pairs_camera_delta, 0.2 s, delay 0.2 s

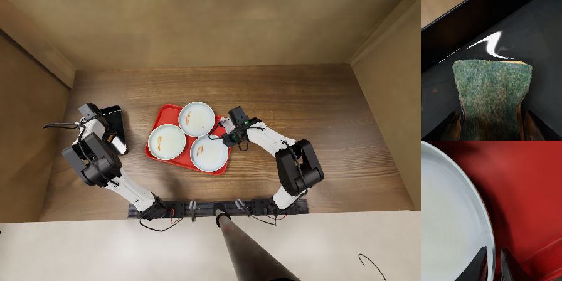R 70 6 904, -38 25 89, 80 -39 45, 11. L -536 -34 927, -46 14 88, 30 -90 30, 49. Camera 896, 0 -31 -95

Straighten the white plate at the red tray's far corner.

R: position x=+0 y=+0 z=+0 rotation rx=+0.0 ry=-0.1 rz=-0.1 grip=-1 | L: position x=+1 y=+1 z=+1 rotation rx=+0.0 ry=+0.4 rz=+0.6 grip=-4
